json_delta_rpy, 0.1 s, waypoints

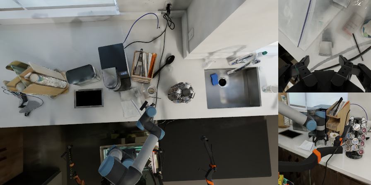R 464 -223 71, 0 1 -100, 76 -65 0, 80. Camera 547 -138 1470, 6 0 -100, -7 -100 0

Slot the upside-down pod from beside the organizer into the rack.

{"arm": {"position": {"x": -5.8, "y": 2.9, "z": -35.9}, "rotation": {"roll": 18.0, "pitch": -9.6, "yaw": -1.9}}}
